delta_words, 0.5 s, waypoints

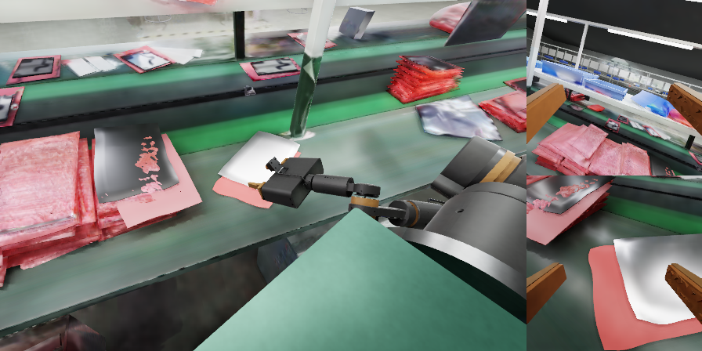R 27 507 447, -72 48 51, 57 0 82, 72. L -493 -38 -246, -61 -28 74, 79 -30 54, 72. Base. Head -41 50. Camera 613, 5 75 66, 100 -6 0

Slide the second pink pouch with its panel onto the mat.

done
